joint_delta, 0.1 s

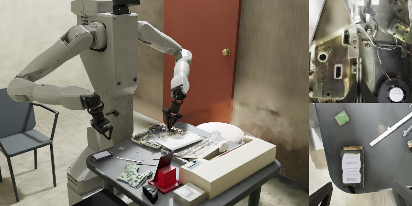R joints 23 -55 -1 125 21 -35 79, 328 -305 141, 2 28 -96, 99 -16 -3, 80. L joints 5 63 -48 -119 12 34 33, 334 159 46, 10 -48 -87, -98 -18 -1, 6. Camera 1668 -1191 894, -69 64 -34, 68 74 0

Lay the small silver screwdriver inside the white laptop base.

R500500500500500500500501 L505487490518494492506494
